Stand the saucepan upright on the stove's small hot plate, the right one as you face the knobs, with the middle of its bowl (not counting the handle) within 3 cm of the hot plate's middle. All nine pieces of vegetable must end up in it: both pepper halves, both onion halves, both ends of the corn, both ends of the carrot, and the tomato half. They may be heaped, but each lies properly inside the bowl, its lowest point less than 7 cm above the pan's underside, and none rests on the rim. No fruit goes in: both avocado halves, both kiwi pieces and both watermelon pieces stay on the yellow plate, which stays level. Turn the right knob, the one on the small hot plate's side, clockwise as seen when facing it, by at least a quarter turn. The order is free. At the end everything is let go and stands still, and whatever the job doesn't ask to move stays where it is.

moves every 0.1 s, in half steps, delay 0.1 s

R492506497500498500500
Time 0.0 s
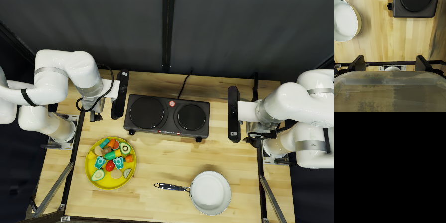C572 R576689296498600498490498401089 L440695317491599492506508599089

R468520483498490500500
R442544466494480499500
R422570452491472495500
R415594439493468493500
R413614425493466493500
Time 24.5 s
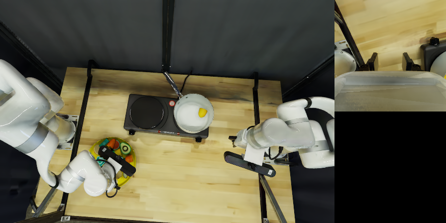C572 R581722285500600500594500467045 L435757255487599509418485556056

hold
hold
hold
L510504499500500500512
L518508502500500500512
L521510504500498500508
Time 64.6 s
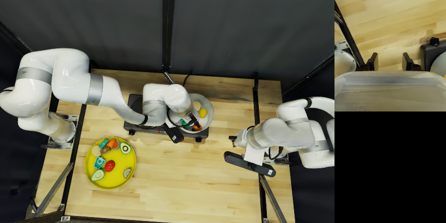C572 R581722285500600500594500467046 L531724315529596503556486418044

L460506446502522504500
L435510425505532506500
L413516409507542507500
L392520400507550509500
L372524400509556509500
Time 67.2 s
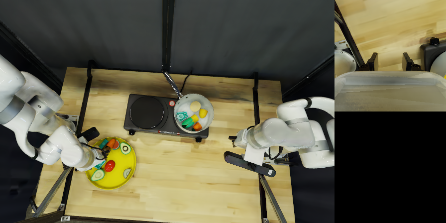C572 R581722285500600500594500467046 L423759272501600500414500449079

L498512502
L498510502
L498518502
L500526500
L496532504
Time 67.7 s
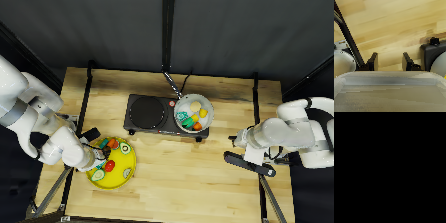C572 R581722285500600500594500467046 L423762272501600499414501449079

L496528504
L494522505
L496514502502500502493
L498508502502500502493
L500502500500500500487
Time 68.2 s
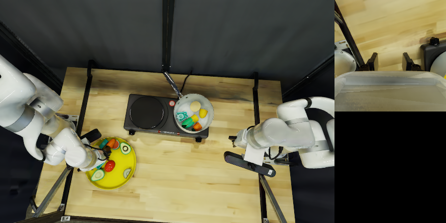C572 R581722285500600500594500467046 L422767272500600500414500449074

L500500500500500500487
L500500500500500500487
L500500500500500500487
L500500500500500500487
L500500500500500500487
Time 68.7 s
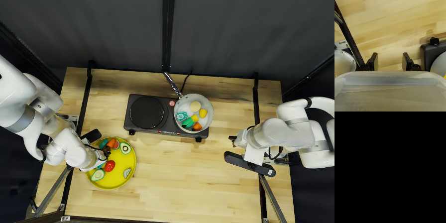C572 R581722285500600500594500467046 L423767272500600500414500449060

L500488500500500500493
L500476500500500500493
L504470498500500498493
L504470496
L504470496
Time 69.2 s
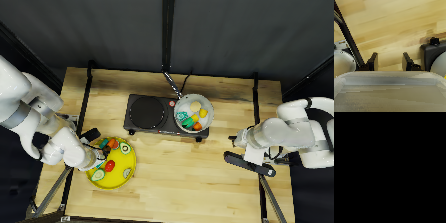C572 R581722285500600500594500467046 L422762272500600501414500449060

L504468498
L504468498
L504482498
L504494498
hold
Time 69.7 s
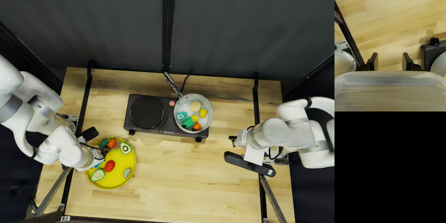C572 R581722285500600500594500467046 L422757272500600501414501449060

hold
L506496497
L524488495498496500490
L547476491496490498490
L571466488496484496490
L593458489496482496490
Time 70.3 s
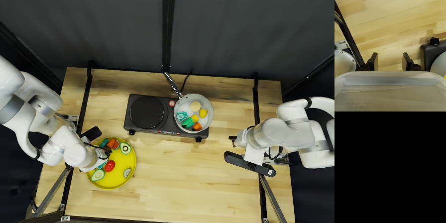C572 R581722285500600500594500467046 L432752271502600498418500443060

L614452495496478496490
L631446503495476494490
L646444514495474494490
L656444529493472495490
L662446548493472493490
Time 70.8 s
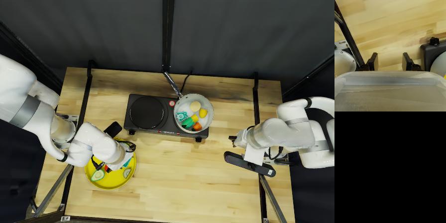C572 R581722285500600500594500467046 L471737276508600494435500424060

L664450566495470493490
L660454581495470493490
L652460596495472491490
L639464607495472493490
L623470613495474493490
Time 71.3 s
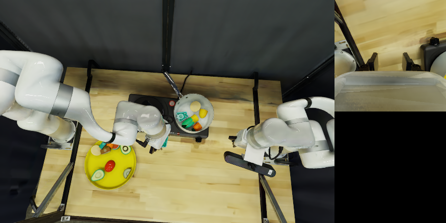C572 R581722285500600500594500467046 L507726297515599493456500410060

L610476614497476492490
L589482613497478494490
L574486600497482494490
L556488584499486494490
L537494562500490496490
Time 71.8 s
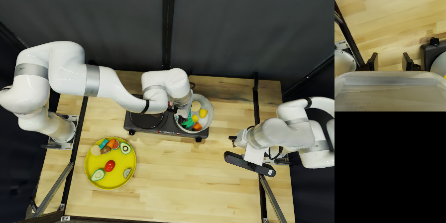C572 R581722285500600500594500467046 L529721327523597494474500403060

L520498536500494498490
L508500513
hold
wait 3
L502540500
L502612500
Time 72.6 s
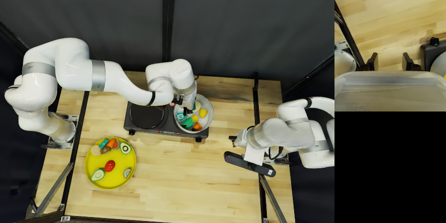C572 R581722285500600500594500467046 L533726330526597495476501403060

L492634499
L485580496
L496516498
hold
hold
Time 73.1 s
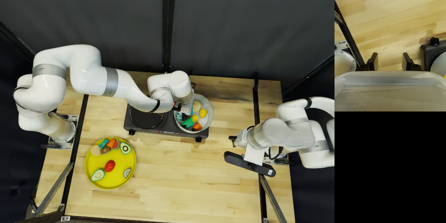C572 R581722285500600500594500467046 L531740330523597495476500403060

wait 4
L500498500500500500514
L500498500500500500508
L500498500500500500505
hold
hold
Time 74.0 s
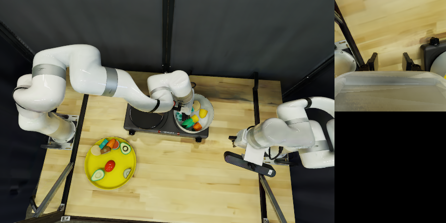C572 R581722285500600500594500467046 L531739330523597495476500403068

hold
hold
hold
L502474500
L502426500
L504410500
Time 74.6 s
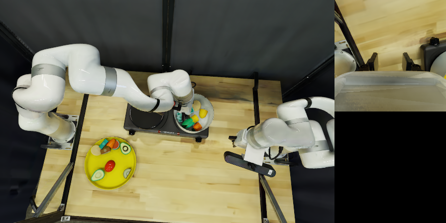C572 R581722285500600500594500467046 L530733330522597494475500403068

L506448501
L500490502
L498504500
hold
hold
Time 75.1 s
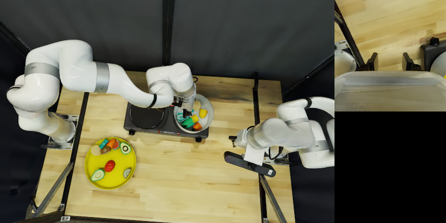C572 R581722285500600500594500467046 L531727330523597494475500403068

hold
L495500494500502500500
L484498480502510502500
L469492459504522502500
L453486439504530504500
L435486425507538505500
L418486415509548505500
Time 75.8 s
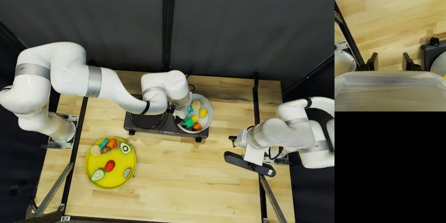C572 R581722285500600500594500467046 L521725317519598494453503412068

L397488409509554507500
L381492409509560507500
L365498413511566507500
L352504420511568507500
L343512431509570507500
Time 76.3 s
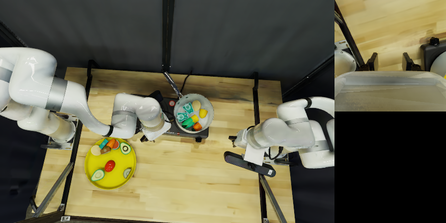C572 R581722285500600500594500467046 L489725293509600495411505455068

L337522444509572509500
L334532458509574509500
L336540472509574509500
L341548486509572509500
L351554499507570509500
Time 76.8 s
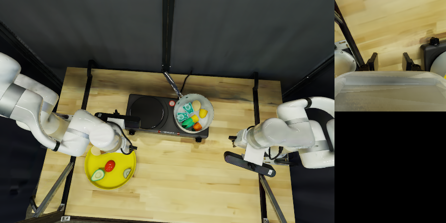C572 R581722285500600500594500467046 L442735283497600502405497532068

L362558512505566509500
L377558518505562507500
L396558522505556507500
L412556524505550507500
L426552524505542507500
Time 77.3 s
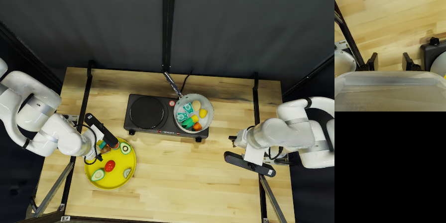C572 R581722285500600500594500467046 L415749287493599510434488574068

L444542522505532506500
L462530516502524504500
L479518508500514502500
L494506503
hold
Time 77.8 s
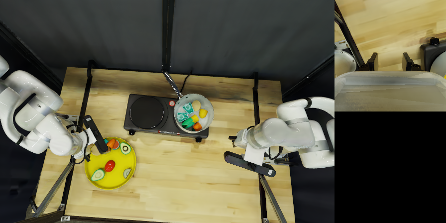C572 R581722285500600500594500467046 L406756291492599513449484585068

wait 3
L507504495
L517506488
L517508488
L517508490
L517510490
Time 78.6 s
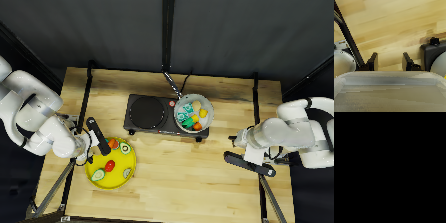C572 R581722285500600500594500467046 L410757288492599513449485585068

L517510488
L515512490
L515512490
L511516493
L509520495
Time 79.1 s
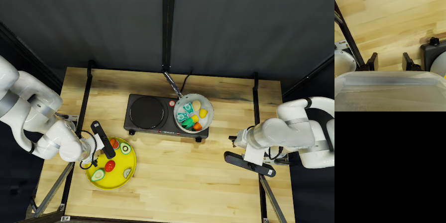C572 R581722285500600500594500467046 L415760285493599513449485585068

L504516500
L498510502
L498512502
L498518504
L496514504500500500493
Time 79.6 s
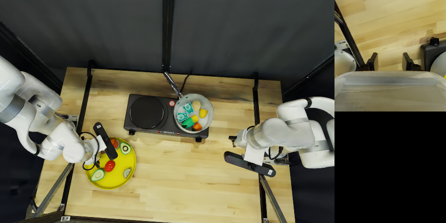C572 R581722285500600500594500467046 L416764285493599513449485585068

L496508502500500500493
L498502500500500500487
L498500502502500502487
L498500500500500500487
L500500498500500500487
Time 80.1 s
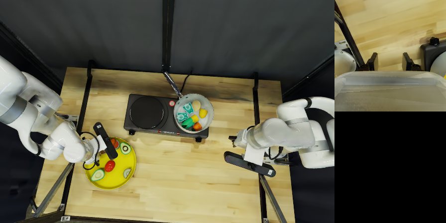C572 R581722285500600500594500467046 L415765285493599513450485585053

L500490500500500500487
L500478500500500500493
L504470496500498500493
L505468493500500498493
L507468495
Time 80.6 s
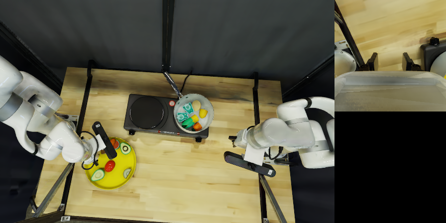C572 R581722285500600500594500467046 L415760286492599514449484585053

L506470495
L506470495
L504482496
L504494496
hold
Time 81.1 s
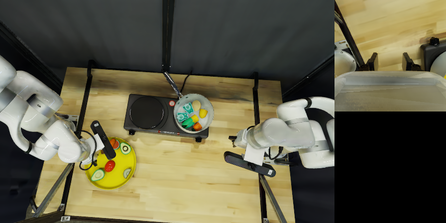C572 R581722285500600500594500467046 L416754285493599513450485585053

hold
L504496500500496500490
L516488496500490500490
L533478490500482498490
L549468486500474496490
L565460485500468496490
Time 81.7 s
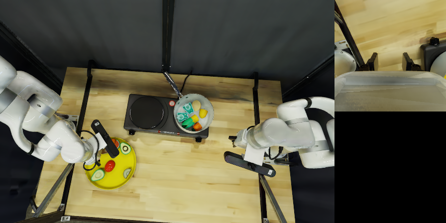C572 R581722285500600500594500467046 L422750283492599512438486577053

L583452485500460496490
L597448489499454494490
L610446494499450494490
L619446499499446494490
L630448507499442494490
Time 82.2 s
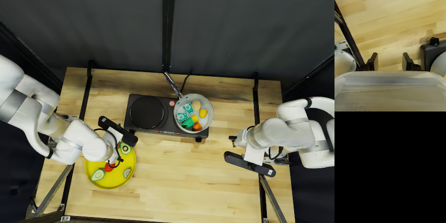C572 R581722285500600500594500467046 L448737281493599508410490541053

L637452519499440494490
L640456528501438492490
L639460541501436494490
L639464553499438494490
L636472563499438494490
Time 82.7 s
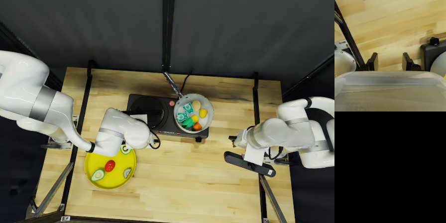C572 R581722285500600500594500467046 L484725291495600505402496482053

L627480572499440494490
L616486580499442494490
L602492585499444494490
L592496584499448494490
L578500582498454496490
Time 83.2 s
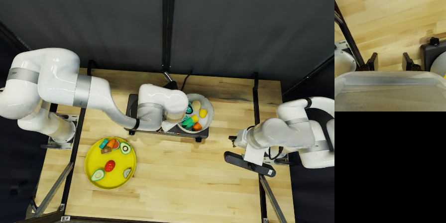C572 R581722285500600500594500467046 L512721313498600502427500432053

L565502575498460498490
L552504569500466498490
L540504554500472496490
L527504539500480498490
L515502522500490500490
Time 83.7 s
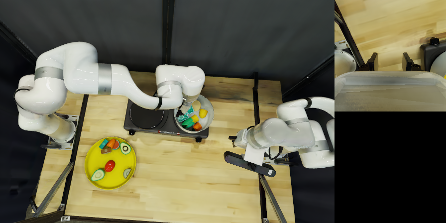C572 R581722285500600500594500467046 L524722329500600500450500413053

L505502509
hold
hold
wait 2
L502536500
L502604500
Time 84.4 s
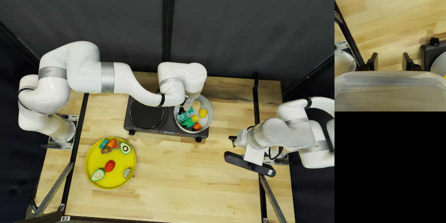C572 R581722285500600500594500467046 L526723330501600501451501413053

L492626499
L486574498
L496514498
L502496500
hold
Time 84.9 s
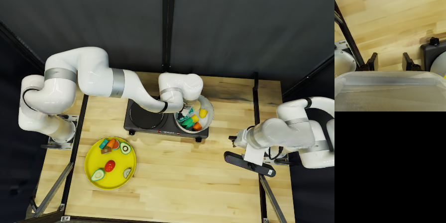C572 R581722285500600500594500467046 L525740330500600500451500413053

hold
hold
L500498500500500500514
L500498500500500500512
L500498500500500500509
hold
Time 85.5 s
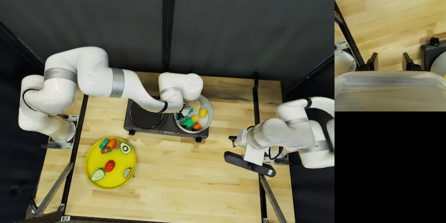C572 R581722285500600500594500467046 L525739330500600500451500413064

hold
hold
L502474500
L502428500
L504414502
L506452501
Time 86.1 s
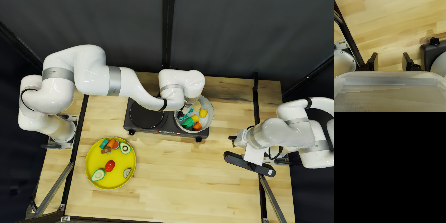C572 R581722285500600500594500467046 L525728330500600500451500413064

L502492500
hold
hold
hold
hold
hold
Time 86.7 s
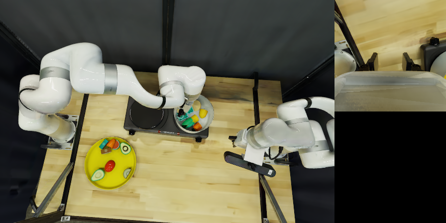C572 R581722285500600500594500467046 L525727330500600500451500413064

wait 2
L498500496500502500500
L492500483500508500500
L486498465500514498500
L476496448500520498500
L462498434500526500500
L451500423500532500500
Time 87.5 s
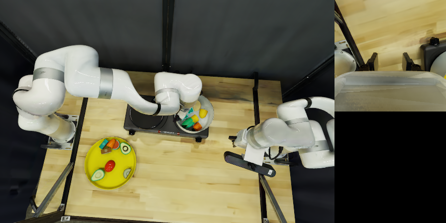C572 R581722285500600500594500467046 L519728317500600500435500424064

L438502418500538500500
L426506414500540502500
L415510411500542502500
L404516412500548500500
L392520420500548500500
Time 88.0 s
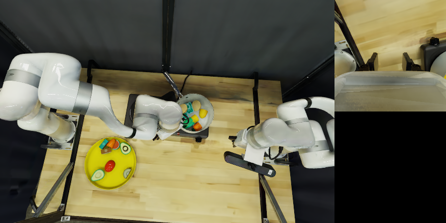C572 R581722285500600500594500467046 L501731296500600500412500453064

L383524427500548500500
L378528433500550500500
L373532444500550502500
L372538456500548502500
L373540466500546500500
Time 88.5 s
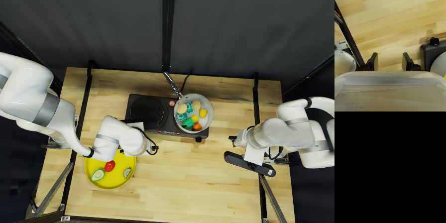C572 R581722285500600500594500467046 L469739279500600500400500499064

L376540476500544500500
L386542485500542500500
L399540493500538500500
L409538500500532500500
L424534503500528500500
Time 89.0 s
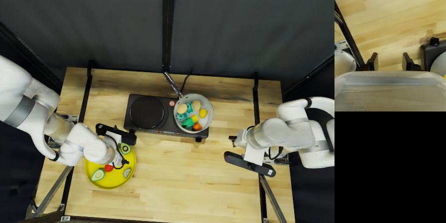C572 R581722285500600500594500467046 L441750274500600500407501537064

L438528505500524500500
L456520505500516500500
L476510503500508500500
L492502499
L500500498
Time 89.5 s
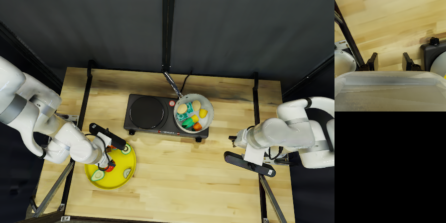C572 R581722285500600500594500467046 L431754275500600500413500549064

hold
hold
hold
L503506494500500500493
L507512487500500500493
L506514485500500500495
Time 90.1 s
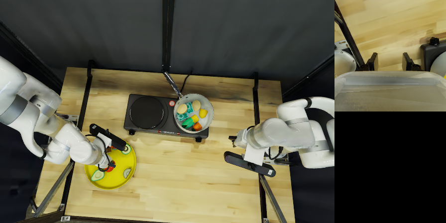C572 R581722285500600500594500467046 L432755274501600500413501548059

L506516485
L504516485
L504516485
L507518487
L505518487
